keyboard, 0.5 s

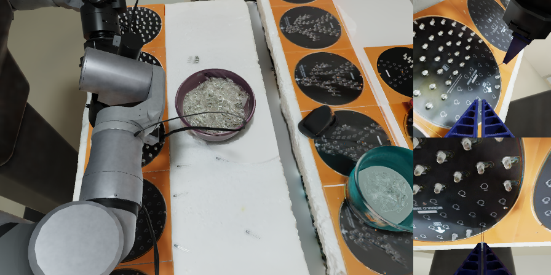R -248 606 266, -37 93 -3, 7 -1 -100, 4. L -240 583 398, 15 44 -89, -64 -64 -43, 6. Camera 643, 0 89 45, 100 0 0

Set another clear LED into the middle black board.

R> f5 x4 L> x1
